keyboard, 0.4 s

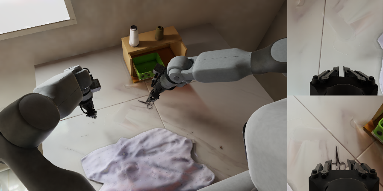R 27 908 593, -37 92 16, 38 -1 92, 42. L -222 885 477, 5 100 8, 42 5 -91, 13. Camera 961, 0 83 56, 100 0 0

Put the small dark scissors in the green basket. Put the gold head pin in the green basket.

R> f3 s3 x10 L> a35 f26 s47 k3 e4 j3 z2
